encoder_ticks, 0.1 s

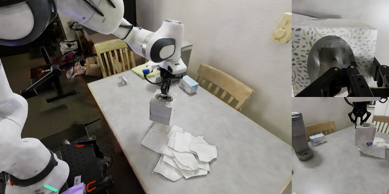R joints -14 17 16 -112 -8 128 59, 607 9 208, 0 -3 -100, 81 58 -2, 25. Camera 217 -400 686, 41 62 -67, 84 -54 0
1886,2242,2234,771,1962,3508,2722,25

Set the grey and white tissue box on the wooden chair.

1817,2212,2221,744,1997,3512,2542,0
